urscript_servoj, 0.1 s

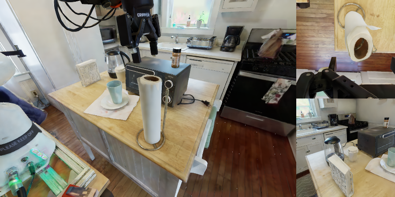R joints -51 -22 4 -132 -7 116 47, 302 -357 349, -1 -17 -99, 100 -1 -1, 88. Camera 8 -539 448, 70 43 -56, 51 -86 -2
servoj([-0.8830, -0.3825, 0.0634, -2.2962, -0.1244, 2.0294, 0.8190])
rq_move(0)

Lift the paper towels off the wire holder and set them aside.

servoj([-0.8817, -0.3858, 0.0615, -2.3060, -0.1202, 2.0430, 0.8176])
rq_move(1)
